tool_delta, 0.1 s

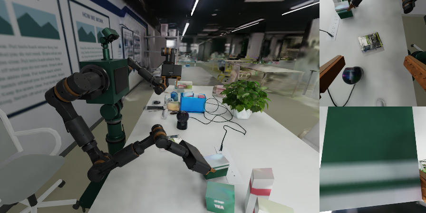R 222 491 577, 78 58 24, -25 -7 97, 68. L 75 226 1061, -8 76 -64, -99 -3 10, 72. Camera 567, 0 34 94, 100 0 0

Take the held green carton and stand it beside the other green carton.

R501498500500500500493 L500500500500500500501
